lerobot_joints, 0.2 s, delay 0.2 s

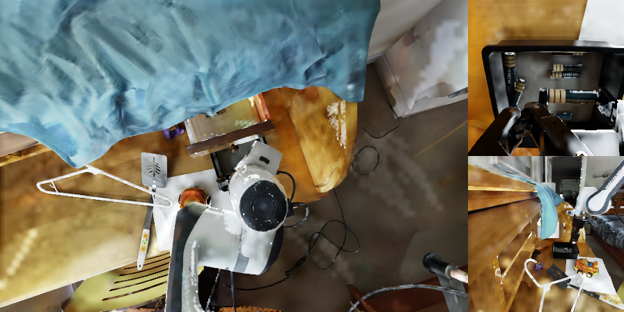R joints -40 24 23 -128 -8 159 -29, 574 -147 89, 20 5 -98, -31 95 -1, 49. Camera 544 -123 773, 10 0 -99, 0 -100 0
{"j1.pos": -40.1, "j2.pos": 23.7, "j3.pos": 23.3, "j4.pos": -127.6, "j5.pos": -7.8, "j6.pos": 159.1, "j7.pos": -29.5, "grip.pos": 61}

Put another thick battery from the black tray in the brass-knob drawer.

{"j1.pos": -47.5, "j2.pos": 6.7, "j3.pos": 32.8, "j4.pos": -128.5, "j5.pos": 10.6, "j6.pos": 148.1, "j7.pos": -41.9, "grip.pos": 11}
